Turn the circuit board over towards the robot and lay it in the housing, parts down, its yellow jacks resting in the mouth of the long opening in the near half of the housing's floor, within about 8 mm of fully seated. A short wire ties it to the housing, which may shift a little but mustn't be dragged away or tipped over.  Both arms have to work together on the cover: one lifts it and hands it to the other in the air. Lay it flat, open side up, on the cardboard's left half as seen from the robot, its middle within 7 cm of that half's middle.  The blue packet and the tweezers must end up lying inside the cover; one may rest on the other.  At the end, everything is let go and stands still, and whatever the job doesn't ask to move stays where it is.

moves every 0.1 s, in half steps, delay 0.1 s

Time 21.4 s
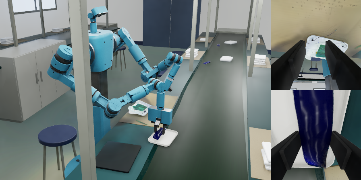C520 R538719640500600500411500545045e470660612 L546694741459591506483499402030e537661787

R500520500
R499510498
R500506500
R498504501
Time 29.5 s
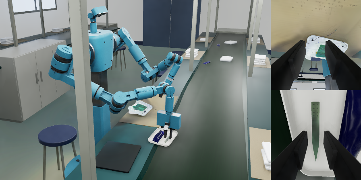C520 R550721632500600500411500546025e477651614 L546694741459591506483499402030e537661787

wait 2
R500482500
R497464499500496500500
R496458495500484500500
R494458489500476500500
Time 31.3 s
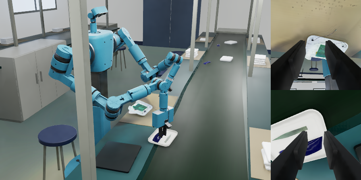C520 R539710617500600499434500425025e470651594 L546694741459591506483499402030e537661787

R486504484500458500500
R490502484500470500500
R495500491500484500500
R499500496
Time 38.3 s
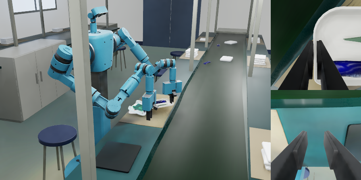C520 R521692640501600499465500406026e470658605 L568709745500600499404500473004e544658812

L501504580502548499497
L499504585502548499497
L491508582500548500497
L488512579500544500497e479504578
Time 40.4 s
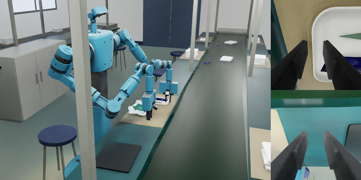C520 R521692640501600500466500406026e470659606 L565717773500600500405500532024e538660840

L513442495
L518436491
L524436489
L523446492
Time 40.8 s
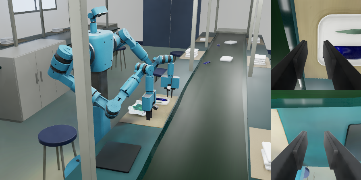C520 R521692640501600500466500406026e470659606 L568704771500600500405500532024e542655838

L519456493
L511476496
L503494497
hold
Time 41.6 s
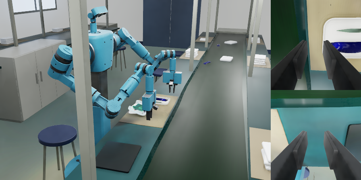C520 R521692640501600500466500406026e470659606 L571698770501600499405501532024e546651836

hold
hold
hold
hold
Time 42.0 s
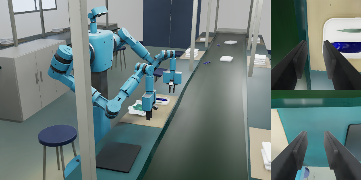C520 R521692640501600500466500406026e470659606 L571698770501600499405501532024e546651836

hold
hold
hold
hold
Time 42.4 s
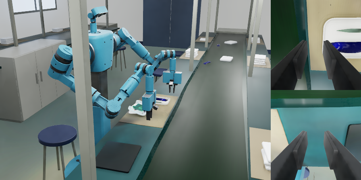C520 R521692640501600500466500406026e470659606 L571698770501600499405501532024e546651835

done
